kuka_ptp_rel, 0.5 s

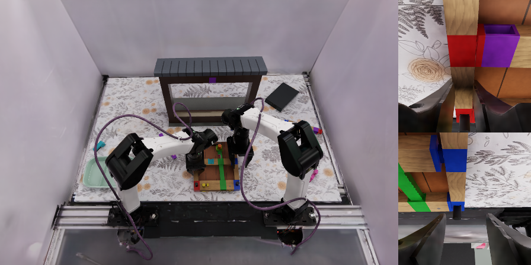R joints 34 108 78 -72 -7 32, 195 -123 70, -25 -2 -97, 2 -100 1, 45. L joints -51 104 66 -49 -4 -53, 181 59 23, 8 1 -100, 4 -100 0, 20. Camera -179 23 949, 51 2 -86, 0 -100 -2

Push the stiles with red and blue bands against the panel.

R: PTP_REL {A1 0.30, A2 0.42, A3 -0.26, A4 -0.05, A5 -0.41, A6 0.94}
R: GRIP(45.9)
L: GRIP(0.0)
